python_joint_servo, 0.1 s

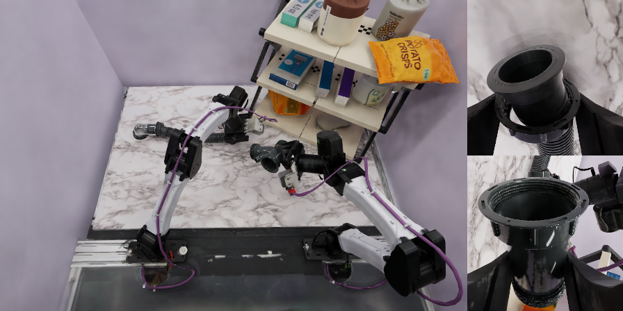R joints 18 59 39 -17 -42 -102, 276 -118 194, 35 82 -44, 40 29 87, 48. L joints -30 145 132 -61 14 67, 467 29 30, 11 -33 -94, -98 13 -15, 67. Camera -156 39 940, 50 0 -87, -1 -100 0
right.servo_j([0.311, 1.029, 0.687, -0.291, -0.734, -1.783])
right.gripper.move(0.048)
left.servo_j([-0.519, 2.534, 2.307, -1.065, 0.239, 1.164])
left.gripper.move(0.067)

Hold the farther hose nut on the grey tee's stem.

right.gripper.move(0.004)
left.servo_j([-0.528, 2.543, 2.321, -1.101, 0.282, 1.273])
left.gripper.move(0.025)
